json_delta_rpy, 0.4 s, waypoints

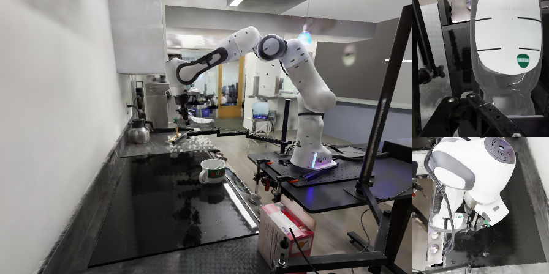R 576 -300 237, -24 -6 -97, 13 99 -10, 68. Camera 728 808 479, -22 -93 -29, -97 23 0

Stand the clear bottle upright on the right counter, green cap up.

{"arm": {"position": {"x": -66.9, "y": -73.6, "z": 105.9}, "rotation": {"roll": 3.7, "pitch": -12.2, "yaw": -13.0}, "grip": 0.32}}
